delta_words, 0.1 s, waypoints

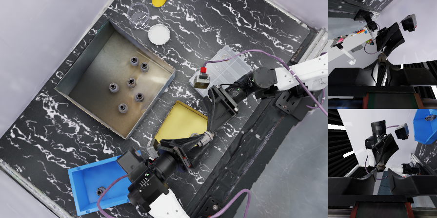R 129 748 50, -79 -19 -59, -9 98 -20, 38. L 100 736 15, 69 36 63, -46 -46 76, 26. Camera 1027, 0 99 14, 100 0 0

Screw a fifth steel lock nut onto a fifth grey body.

R right 2 up 6 near 1 ccw 1 tipleft 1 L right 0 tipaway 0 close 26
